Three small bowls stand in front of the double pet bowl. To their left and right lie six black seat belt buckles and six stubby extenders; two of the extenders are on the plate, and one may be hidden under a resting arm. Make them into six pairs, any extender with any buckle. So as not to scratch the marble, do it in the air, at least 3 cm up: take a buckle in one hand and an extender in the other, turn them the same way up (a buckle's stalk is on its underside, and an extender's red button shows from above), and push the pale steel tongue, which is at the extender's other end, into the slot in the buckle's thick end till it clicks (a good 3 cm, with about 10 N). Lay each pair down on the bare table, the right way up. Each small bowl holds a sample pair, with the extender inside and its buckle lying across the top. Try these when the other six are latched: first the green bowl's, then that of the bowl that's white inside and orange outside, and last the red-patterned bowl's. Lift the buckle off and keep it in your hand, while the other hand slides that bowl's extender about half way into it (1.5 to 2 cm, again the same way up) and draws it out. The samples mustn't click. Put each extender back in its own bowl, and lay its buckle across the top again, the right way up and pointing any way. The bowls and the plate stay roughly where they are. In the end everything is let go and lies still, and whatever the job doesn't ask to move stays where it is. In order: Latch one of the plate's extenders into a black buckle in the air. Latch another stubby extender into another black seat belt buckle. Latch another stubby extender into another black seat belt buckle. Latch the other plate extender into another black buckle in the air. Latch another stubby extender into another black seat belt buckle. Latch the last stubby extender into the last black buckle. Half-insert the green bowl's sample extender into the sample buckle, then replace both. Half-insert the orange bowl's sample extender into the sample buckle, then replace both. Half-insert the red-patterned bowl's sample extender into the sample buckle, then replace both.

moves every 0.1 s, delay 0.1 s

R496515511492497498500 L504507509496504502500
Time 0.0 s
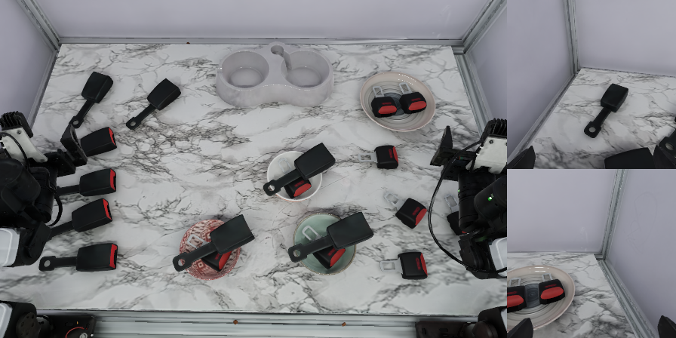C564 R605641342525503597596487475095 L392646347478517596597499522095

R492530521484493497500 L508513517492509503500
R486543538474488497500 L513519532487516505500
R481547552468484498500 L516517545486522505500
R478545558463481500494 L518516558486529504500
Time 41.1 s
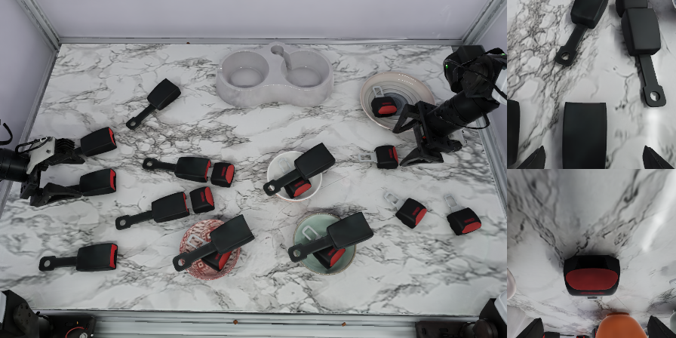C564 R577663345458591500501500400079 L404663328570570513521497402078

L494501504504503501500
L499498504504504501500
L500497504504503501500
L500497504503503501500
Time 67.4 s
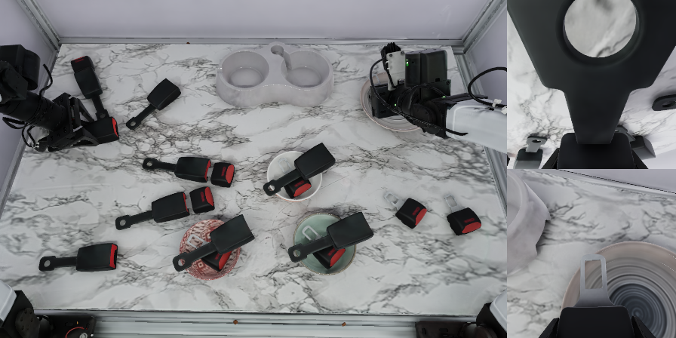C564 R567657380490567574597489524053 L412664359539590522477487596048

R440449464517481474490 L575446530543531506490
R441451459519481474490 L577443524544531504490
R443454455521482475490 L578440520544530502490
R446460450523483475490 L577436514544529500490
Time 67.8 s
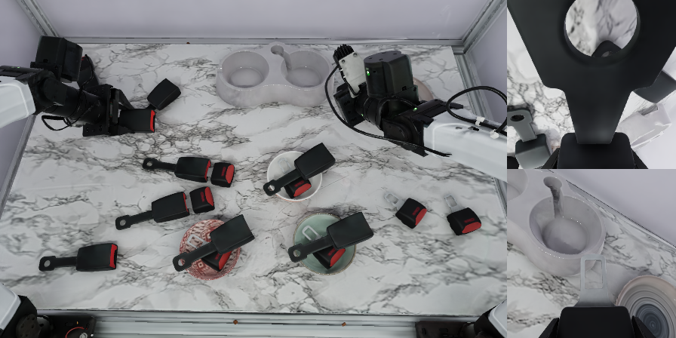C564 R544644369485558580583463542053 L436656361544583534508459591048

R446463448525483477490 L578433509544527498490
R449470443527484479490 L577431502544526496490
R452474440528485481490 L576429497543524495490
R458488438526487482490 L569434491539522494490
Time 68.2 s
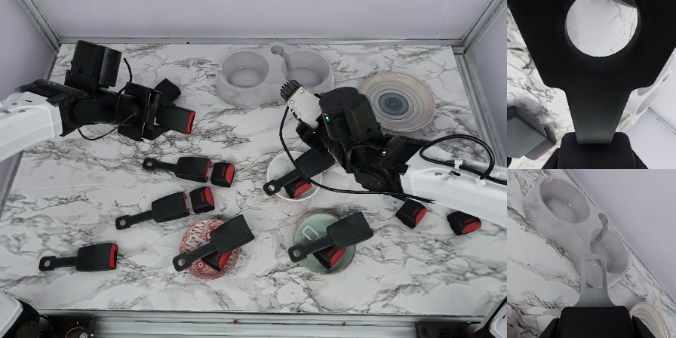C564 R523639351476546585560438550053 L459648356555573541531437571048

R462498438524488482490 L563438487536519493490
R466493452520491488490 L549448487529514493490
R469487466516493494490 L538456489523510493490
R480489486510497498490 L526465496516506493490
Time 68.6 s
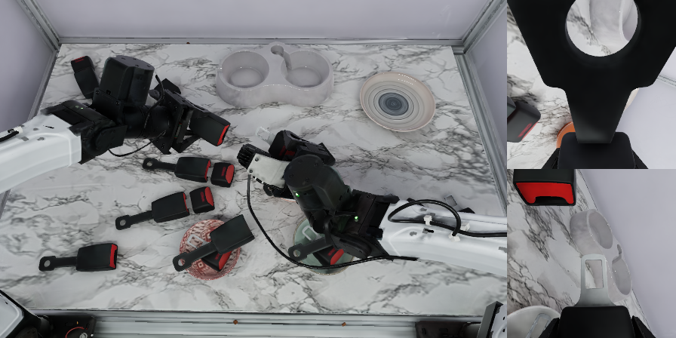C564 R507639332466536587539421548053 L476643347564565541541426554048

R490498497504499499490 L519472500511504493490
R498500503 L512471505510502493490
R500496504502502501490 L510471508510502493490
R500494502502502502490 L509470509510501493490
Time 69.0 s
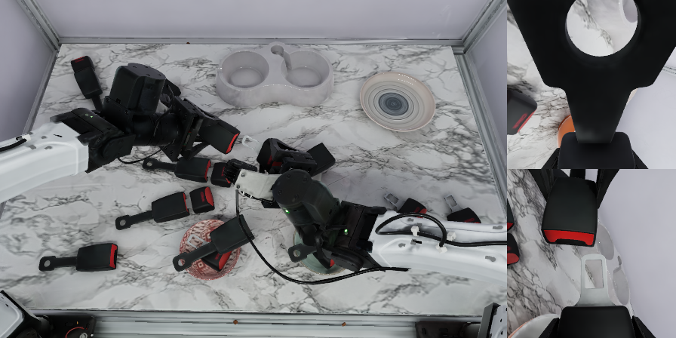C564 R504640330465535587536419547053 L478643345564565540542426552048

R500494502502502502490 L508470509510501493490
R501495502502502502490 L508470509510501493490
R501495503502502502490 L508470509510501493490
R501495503502502502490 L508471509510501493490
R501495502502502502490 L508472508510501494490
R500496502 L507475506508501494490
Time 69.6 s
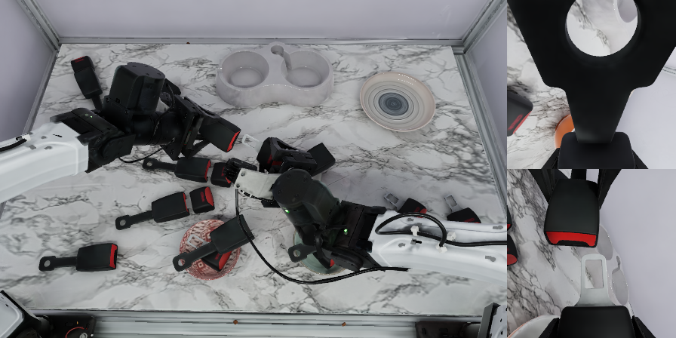C564 R504639331465534587537419546053 L479642346566563542541424551048

R500497501 L505480504506501496490
L504488503504501497490
L502495501
hold
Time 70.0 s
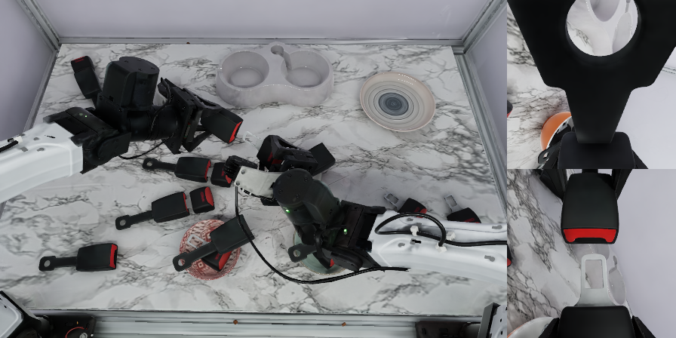C564 R505638331466532588539419544053 L480636348568557545538419545048

hold
hold
hold
hold
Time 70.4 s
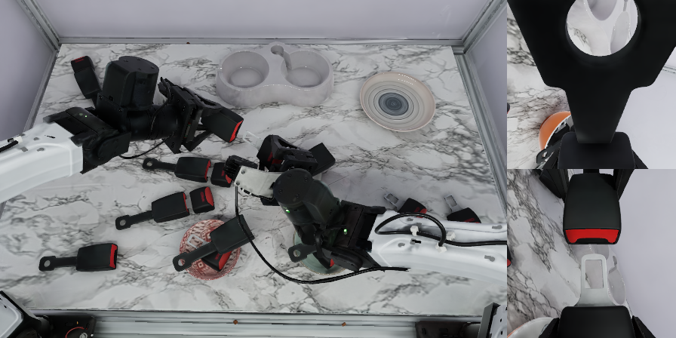C564 R505638331466532588539419544053 L480636348569557545537419545048

hold
R500502500 L502501499
R501502500499500499490 L503500498
R501503500 L504501497
R501504499499500498490 L505501496
R500502499 L503501498
R500501500500500500490
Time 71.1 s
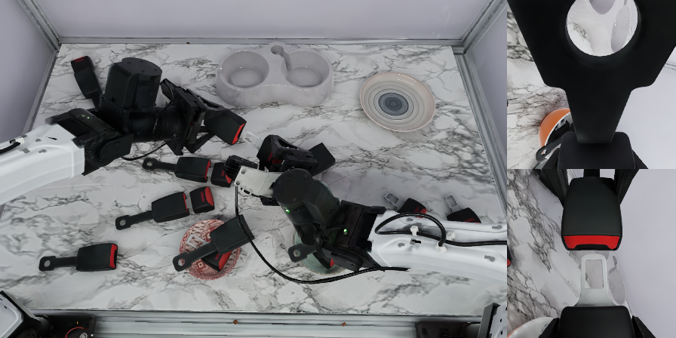C564 R505638331466532588539419544053 L482636346570557544538419544048

hold
L498500502
R500502499 L498501502
L498500502
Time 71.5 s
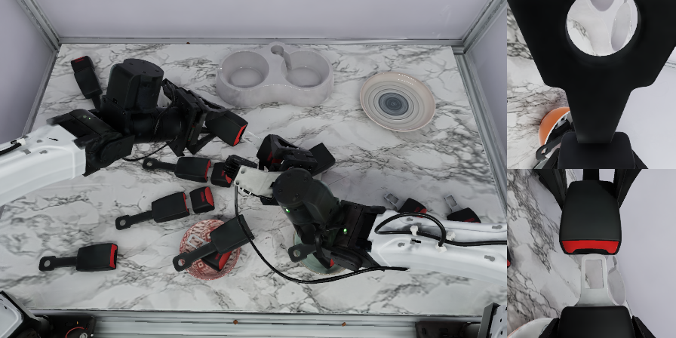C564 R504638331466532588539419544053 L482636346570557544538419544048

hold
hold
hold
hold
